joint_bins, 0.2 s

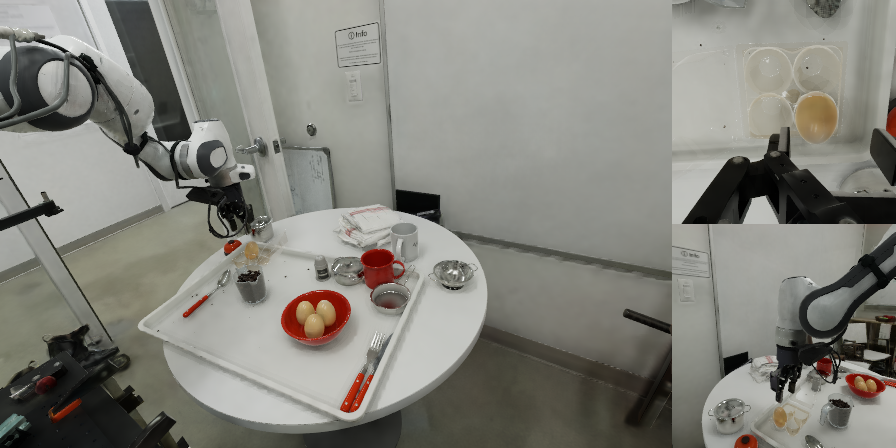R joints 16 54 6 -79 -5 136 20, 692 261 133, 3 4 -100, -5 100 4, 59. Camera 139 -559 585, 70 55 -46, 56 -82 -14

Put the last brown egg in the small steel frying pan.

128 132 128 131 128 129 128 174
